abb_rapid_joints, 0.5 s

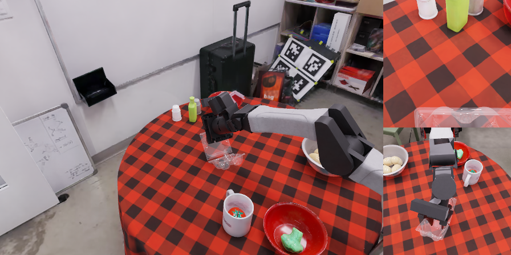R joints 2 169 147 -21 15 16, 679 -6 77, 72 -22 -65, -33 -94 -4, 39. Camera 196 496 699, 60 -50 -63, -67 -74 -5
MoveAbsJ [2.1,168.8,147.0,-20.8,14.5,16.0], vmax, fine, tool0;
g_MoveTo 38.9;

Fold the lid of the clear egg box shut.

MoveAbsJ [2.1,171.9,142.6,-18.3,15.2,16.5], vmax, fine, tool0;
g_MoveTo 39.2;
